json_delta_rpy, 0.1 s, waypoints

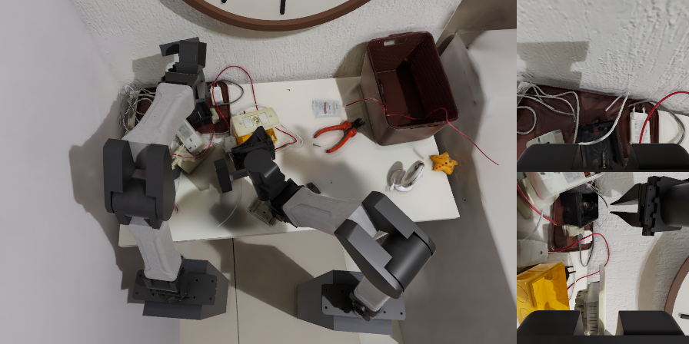R 386 46 127, 88 38 -30, 28 10 95, 5. L 492 239 103, 63 26 -73, 37 -93 -1, 11. Camera -25 31 855, 38 2 -93, 7 -100 1

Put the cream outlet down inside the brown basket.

{"right": {"position": {"x": 5.6, "y": -16.7, "z": 17.2}, "rotation": {"roll": 0.9, "pitch": -0.3, "yaw": -0.1}, "grip": 0.00}, "left": {"position": {"x": -9.7, "y": -8.5, "z": 1.6}, "rotation": {"roll": 1.3, "pitch": 1.3, "yaw": -5.9}, "grip": 0.16}}
